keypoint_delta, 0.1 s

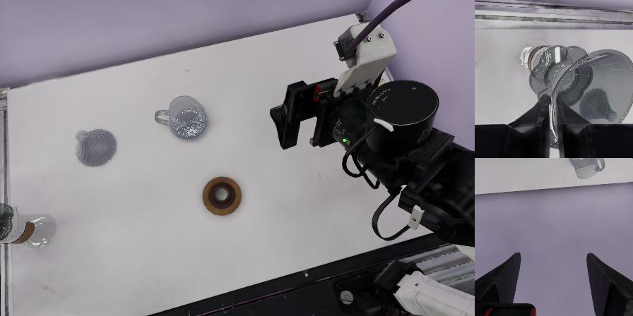R 100 422 234, -43 39 81, -90 -17 -39, 89. L -478 536 31, -62 78 13, -25 -35 90, 5. Camera 781, 0 95 32, 100 0 0

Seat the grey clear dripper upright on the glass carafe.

R500500500500500500500500500 L497513501509505504508503513
